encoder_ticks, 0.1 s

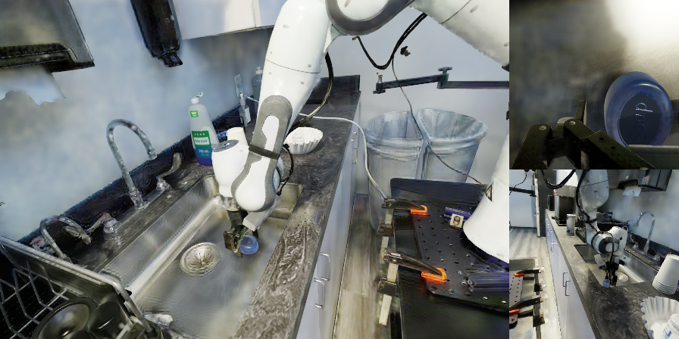R joints 1 52 2 -108 -5 159 20, 595 36 -143, -2 0 -100, 25 97 0, 87. Camera 286 526 430, 39 -79 -47, -92 -37 -14
2059,2641,2066,824,1991,3857,2277,87

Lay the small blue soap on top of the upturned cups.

2064,2635,2061,828,1986,3856,2276,84
